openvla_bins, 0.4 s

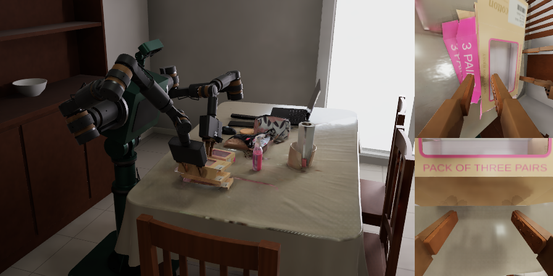R -56 132 1762, 18 76 62, 87 17 -47, 60. L 8 64 1863, -7 98 -19, -45 -20 -87, 19. Camera 819, 0 -94 -34

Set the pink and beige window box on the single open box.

128 143 134 125 127 129 211 127 135 128 128 128 128 69
